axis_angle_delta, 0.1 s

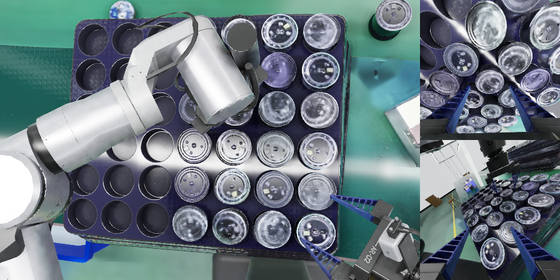R 208 -85 212, 46 83 -32, 73 -56 -39, 96. L 417 70 162, 2 1 -100, 66 -75 1, 92. Camera 299 -1 901, 7 16 -98, 0 -99 -16

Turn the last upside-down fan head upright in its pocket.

right position: 0.0 0.0 0.0; rotation: -0.59 0.81 0.06 0.1; gripper: 9.6
left position: 0.0 0.0 4.5; rotation: -0.16 -0.61 0.78 0.1; gripper: 9.3
